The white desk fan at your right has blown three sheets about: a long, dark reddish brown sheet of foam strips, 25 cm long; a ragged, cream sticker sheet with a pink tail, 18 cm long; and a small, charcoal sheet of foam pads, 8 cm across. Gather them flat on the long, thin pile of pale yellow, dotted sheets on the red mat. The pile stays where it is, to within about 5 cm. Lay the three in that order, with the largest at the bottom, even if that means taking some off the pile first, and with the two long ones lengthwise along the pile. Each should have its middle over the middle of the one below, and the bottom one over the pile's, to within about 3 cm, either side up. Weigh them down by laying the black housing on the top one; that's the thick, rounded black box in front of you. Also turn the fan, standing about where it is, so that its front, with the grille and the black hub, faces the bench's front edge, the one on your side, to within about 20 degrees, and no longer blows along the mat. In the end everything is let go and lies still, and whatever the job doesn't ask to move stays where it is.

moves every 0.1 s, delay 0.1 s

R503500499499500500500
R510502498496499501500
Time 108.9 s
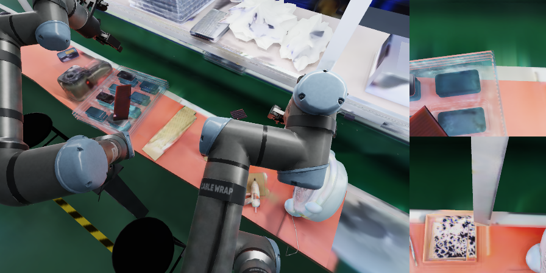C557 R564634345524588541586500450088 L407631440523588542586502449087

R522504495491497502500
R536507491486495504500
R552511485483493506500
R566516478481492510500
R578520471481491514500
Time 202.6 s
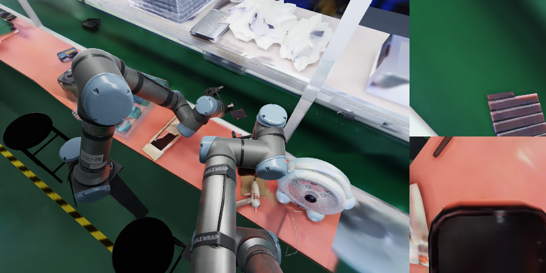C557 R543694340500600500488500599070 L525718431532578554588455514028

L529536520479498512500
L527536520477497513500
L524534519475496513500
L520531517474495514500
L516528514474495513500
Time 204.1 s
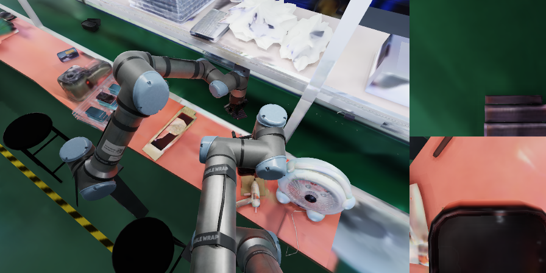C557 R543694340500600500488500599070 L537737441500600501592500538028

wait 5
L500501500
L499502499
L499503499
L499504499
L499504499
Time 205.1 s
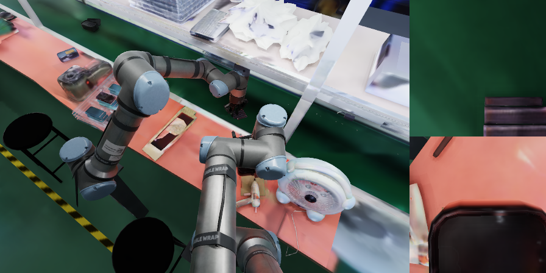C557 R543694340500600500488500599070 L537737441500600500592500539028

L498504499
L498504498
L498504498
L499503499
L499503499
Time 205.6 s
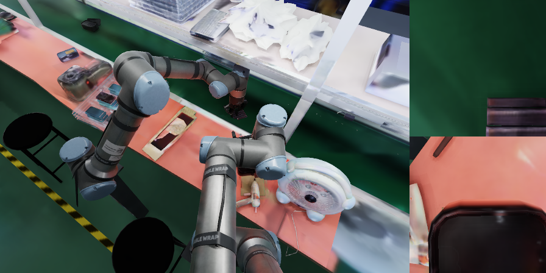C557 R543694340500600500488500599070 L537738441500600500592500539028

L499503499
L499504499
L499504499
L500504499
L500504499
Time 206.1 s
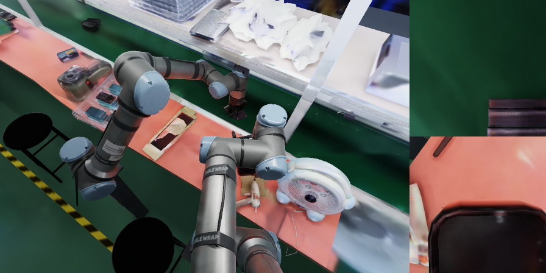C557 R543694340500600500488500599070 L537739441500600500592500539027

L500500500
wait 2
L499498499
L499498499
hold
L500498500
L500498500
L500498500
L500498500500500500472
L500498500500500500472
L500498500500500500472
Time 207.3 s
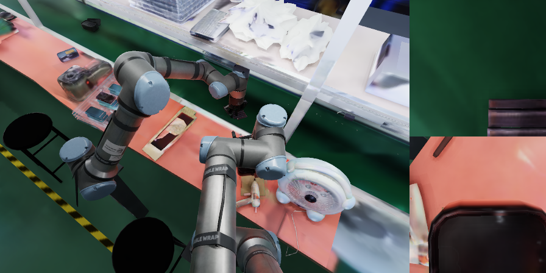C557 R543694340500600500488500599070 L537739441500600500592500539027

hold
L500500500500500500486
L500500500500500499491
L500500500500500499491
L500500500500500499491
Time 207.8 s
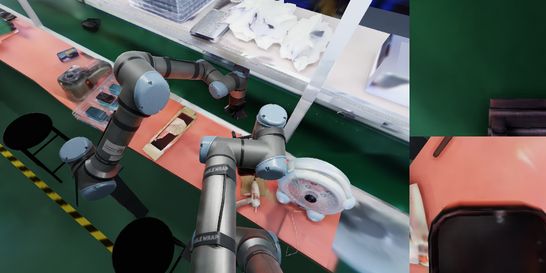C557 R543694340500600500488500599070 L537739440500600500592500539009

hold
hold
hold
hold
hold
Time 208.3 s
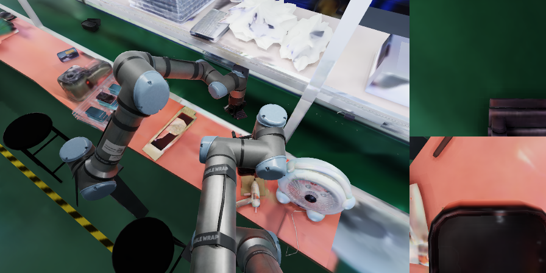C557 R543694340500600500488500599070 L537739440501600500592499539009

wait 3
L500493500507500497491
L499486500513500493491
L499483500519500489491
L499481499523500486491
L497476498524500485491
L495470496524500485491
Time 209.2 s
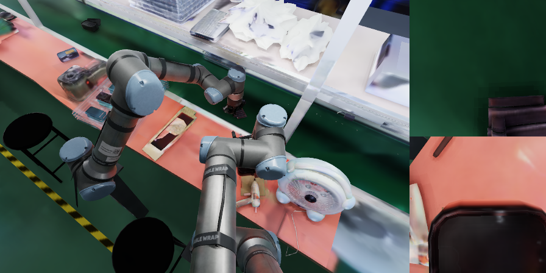C557 R543694340500600500488500599070 L536735441508599513592487538009

L488461492520500487491
L482454488516500490491
L473449481508500495491
L466448476501500499491
L460447471497500502491
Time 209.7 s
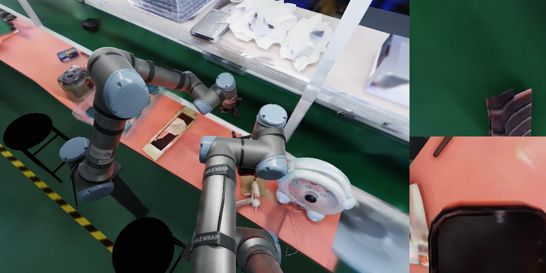C557 R543694340500600500488500599070 L532724438520593532589470534009

L455448468494500504491
L464461475494500504491
L474474482496500503491
L485486490497500502491
L492493495
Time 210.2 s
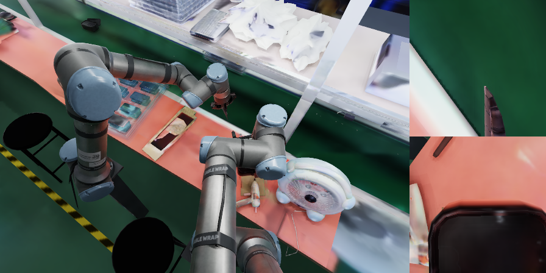C557 R543694340500600500488500599070 L522711431517595528590474535009

L496497498
L498499499
hold
hold
hold
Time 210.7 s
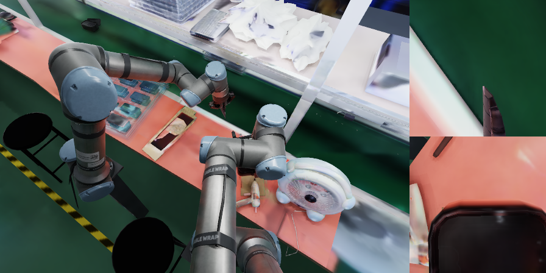C557 R543694340500600500488500599070 L520709430516595526590475535009

hold
L485501504498496501491
L443501512491484503491
L392503514483469505491
L399502512484471505491
L370504503479461506491
L365505491477458506491
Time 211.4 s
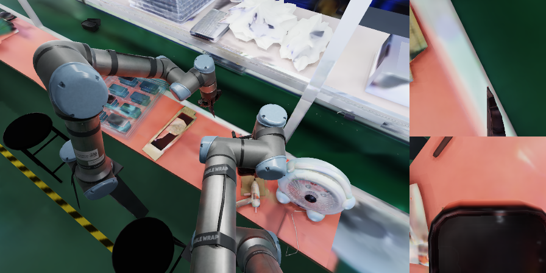C557 R543694340500600500488500599070 L501709433509598519583482553009

L391504489481466505491
L409504485484471504491
L442503487490481503491
L466502491494488502491
L482501495497494501491
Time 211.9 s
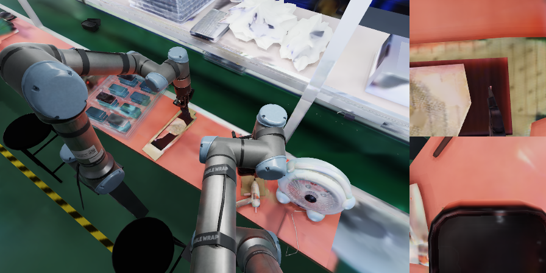C557 R543694340500600500488500599070 L471711430501600502561498579009

L491500497498497500491
L496500499
hold
hold
hold
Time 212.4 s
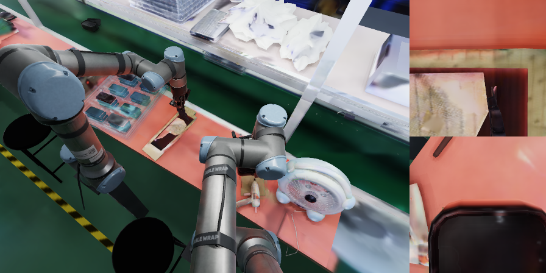C557 R543694340500600500488500599070 L467711429500600500558500582009

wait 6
L497502495
L494504491
L491506486
L488507483
L487508482
L486508481
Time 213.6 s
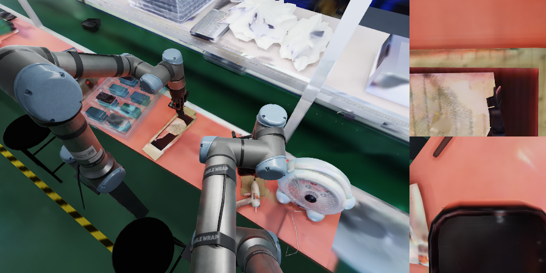C557 R543694340500600500488500599070 L466712426500600500558500581009

L488507484
L488507484
L488507484
L487507483
L487508482
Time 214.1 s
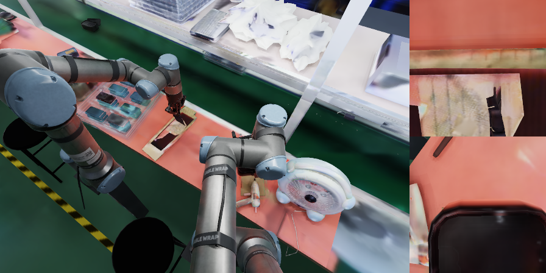C557 R543694340500600500488500599070 L462714421500600500558500581009

L486508481
L486508481
L486509481
L487510482
L487510482
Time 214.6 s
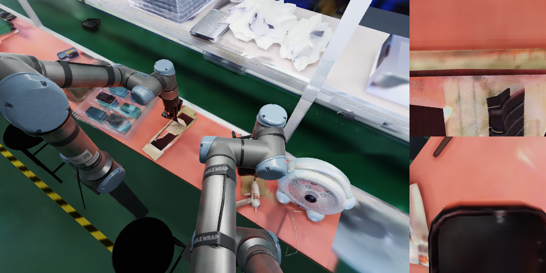C557 R543694340500600500488500599070 L458717416500600500558500581009

L487511482
L487511483
L488513484
L489515485
L489516486
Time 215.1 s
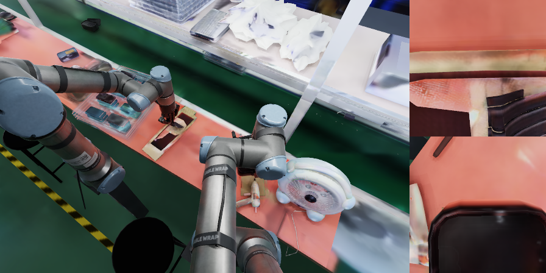C557 R543694340500600500488500599070 L455720411500600500558500581009

L489517486
L490516487
L491518489
L492519490
L493521491
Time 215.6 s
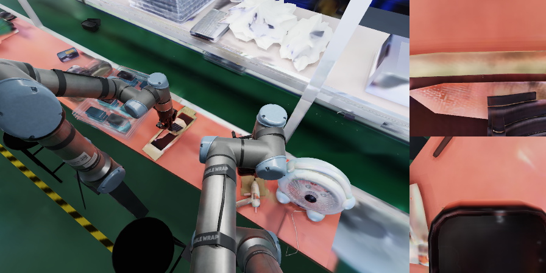C557 R543694340500600500488500599070 L452724407500600500558500581009

L494520492
L495520493
L495519494
L496515495
L497510497500500501519
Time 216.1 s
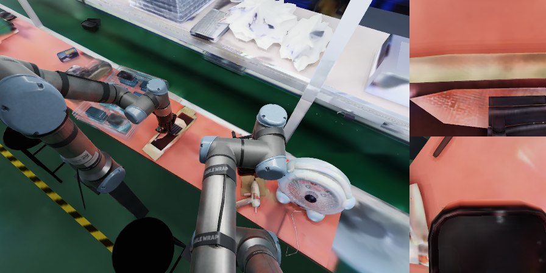C557 R543694340500600500488500599070 L450730405500600500558500581009

L498506498500500501519
L499504499500500501519
L499502499500500500519
L499502499500499500510
hold
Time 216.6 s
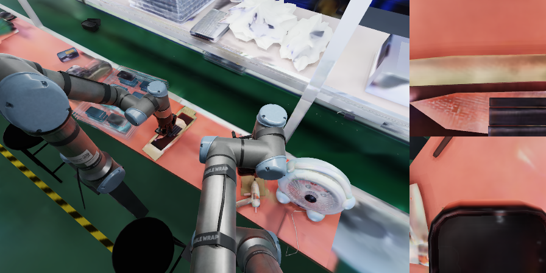C557 R543694340500600500488500599070 L450732404500600500558500581028

hold
hold
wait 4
L500494500
L500488500
L500474500
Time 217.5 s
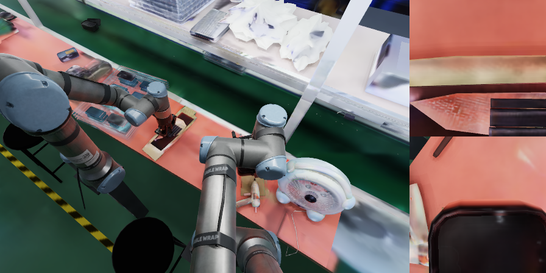C557 R543694340500600500488500599070 L450733404500600500557500582028

L501461501
L501465501
L501473501
L501483500
L501491500
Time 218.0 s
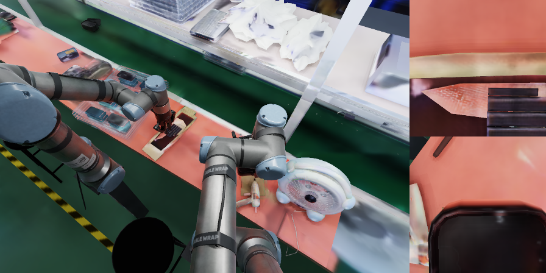C557 R543694340500600500488500599070 L450724404500600500557500582028

L501495500
L501498500
hold
hold
hold
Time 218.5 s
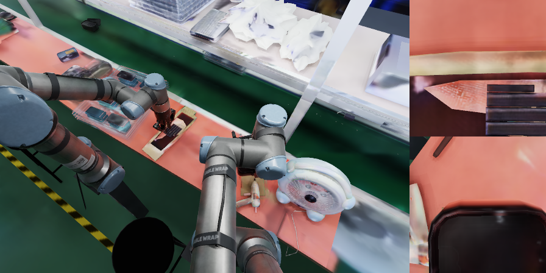C557 R543694340500600500488500599070 L450722404500600500557500582028

hold
L494499509
L479492529
L457482555
L432471577
L413464587
L426470569
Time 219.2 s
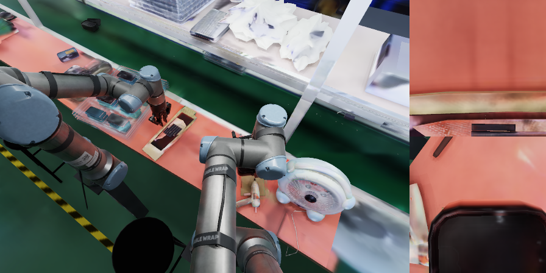C557 R543694340500600500488500599070 L442719415500600500558500582028

L424471560
L438477543
L455483529
L471489518
L484494509
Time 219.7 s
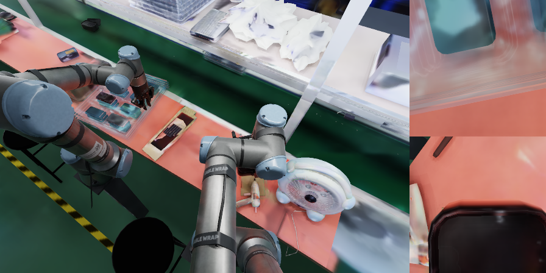C557 R543694340500600500488500599070 L422711432500600500558500582028

L491497504
L495498502
L497499501
hold
hold
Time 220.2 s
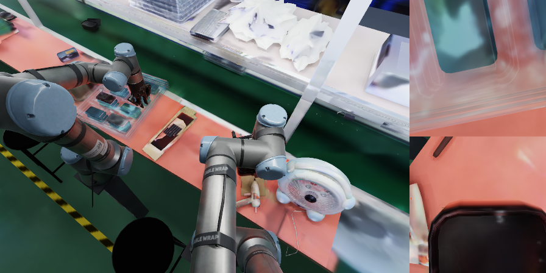C557 R543694340500600500488500599070 L418710434500600500557500582028

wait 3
R498500507500499500490
R490500526500494500490
R476501554500487500490
R456505586500479500490
R431513615500471500490
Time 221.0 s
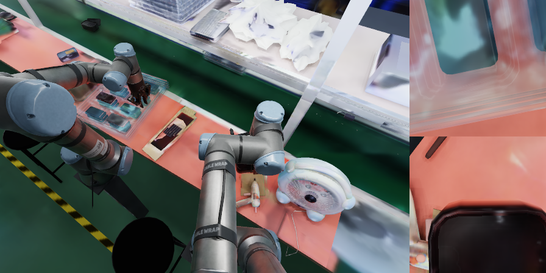C557 R541694345500600500483500599070 L418710434500600500557500582028

R439512597500476500490
R416523610500471500490
R434519580500479500490
R407531593500474500490
R426526570500480500490
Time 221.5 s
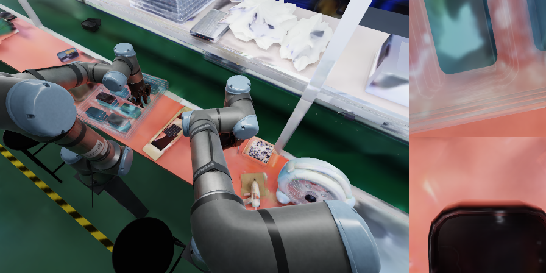C557 R523698373500600500460500592070 L418710434500600500557500582028

R397540581500474500490
R418532560500480500490
R392546566500475500490
R415537548500481500490
R394549550500477500490
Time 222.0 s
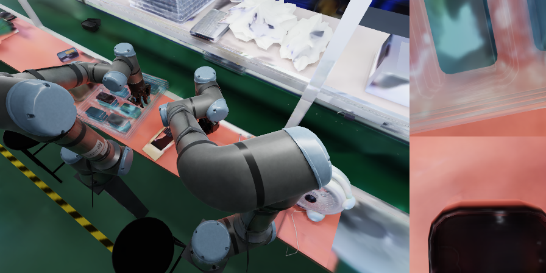C557 R498707395500600499440501580070 L418710434500600500557500582028

R384557544500476500490
R405547534501481500490
R408548527501482500490
R428538518500486500490
R449527511500490500490
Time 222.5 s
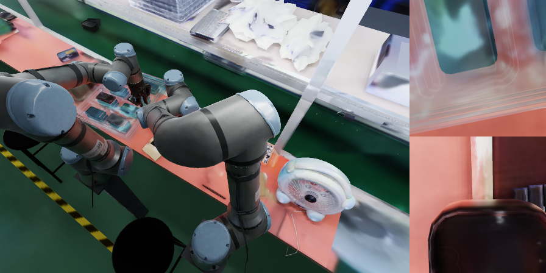C557 R465723409500600500423500563070 L418710434500600500557500582028

R468517506500493500490
R482510503500496500490
R491505502
R495502501
R497501501
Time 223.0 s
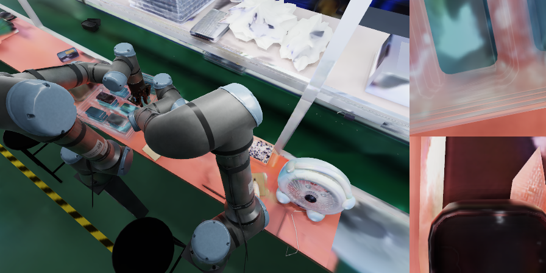C557 R455728411500600500418500558070 L418710434500600500557500582028

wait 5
R501501500
R501502500
R501503500
R501504500
R501505499
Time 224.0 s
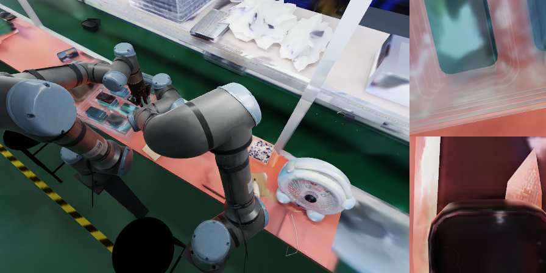C557 R454729411500600500418500557070 L418710434500600500557500582028

R501505499
R502505499
R502505499
R502505499
R501505499
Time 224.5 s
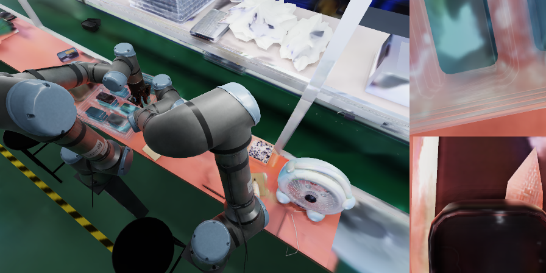C557 R454730411500600500418500557070 L418710434500600500557500582028

R501505499
R500500500
R500500500
hold
hold
R500499500500500500518
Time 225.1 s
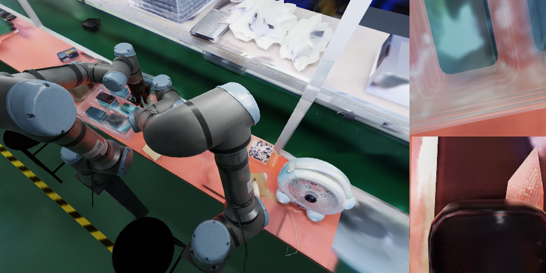C557 R454730411500600500418500557070 L418710434500600500557500582028

R500499500500500500518
R500499500500500500518
R500499500500500500518
R500492500500500500516
R500485500
